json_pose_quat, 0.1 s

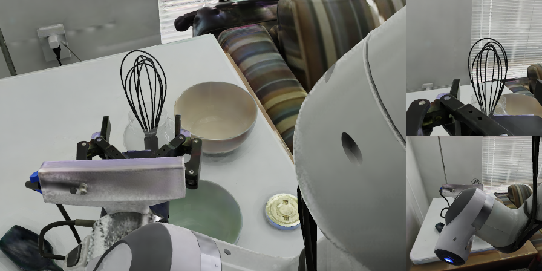R 663 169 225, 63 -78 -1, -78 -63 1, 88. Camera 329 478 683, 41 -54 -74, -80 -61 0
{"arm": {"position": [0.663, 0.169, 0.225], "rotation": [0.308, 0.641, -0.303, 0.634], "gripper": 0.088}}

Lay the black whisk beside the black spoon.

{"arm": {"position": [0.680, 0.152, 0.224], "rotation": [0.305, 0.645, -0.302, 0.633]}}
